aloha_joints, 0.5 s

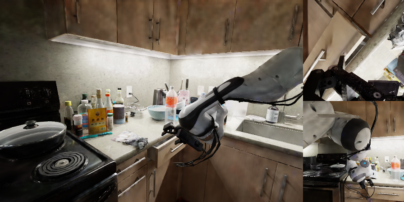R joints -43 53 38 -105 16 194 0, 779 -138 46, 73 9 -67, 44 70 57, 87. Camera 262 419 396, 76 -63 -18, -63 -77 3
[-0.746, 0.917, 0.667, -1.837, 0.274, 3.381, -0.007, 1.00]

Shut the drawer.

[-0.937, 1.193, 0.839, -1.747, 0.243, 3.485, 0.042, 1.00]
